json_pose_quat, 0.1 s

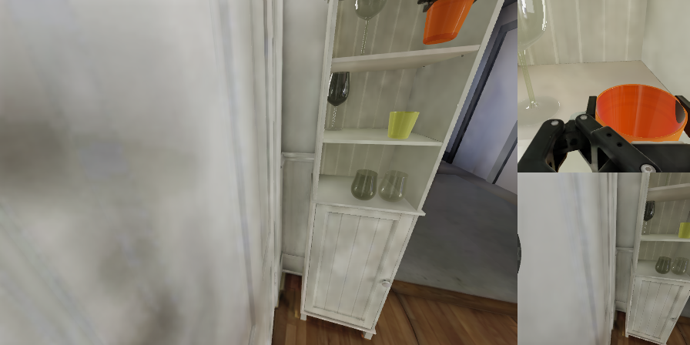R 510 110 576, 91 -39 -14, -39 -92 0, 75. Camera 21 557 382, 92 -2 -38, -3 -100 -3
{"arm": {"position": [0.510, 0.110, 0.576], "rotation": [0.131, 0.739, -0.151, 0.644], "gripper": 0.075}}

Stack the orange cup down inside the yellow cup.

{"arm": {"position": [0.502, 0.103, 0.503], "rotation": [0.139, 0.729, -0.155, 0.652], "gripper": 0.036}}
